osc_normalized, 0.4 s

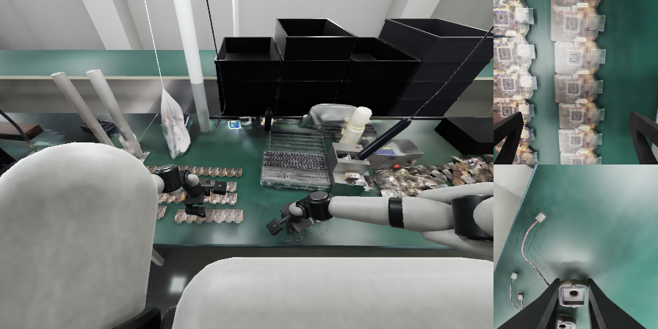R 387 -106 16, 0 0 -100, 87 49 0, 22. L 443 219 85, 0 -21 -98, -100 2 0, 89. Base. Camera 66 61 694, 69 0 -72, 0 -100 0

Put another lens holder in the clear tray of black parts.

[0.372, -0.072, 0.328, -0.006, -0.135, -0.068, 0.74, 0.000, 0.000, 0.000, 0.000, 0.000, 0.000, -0.98, 0.000, 0.000, 0.000]
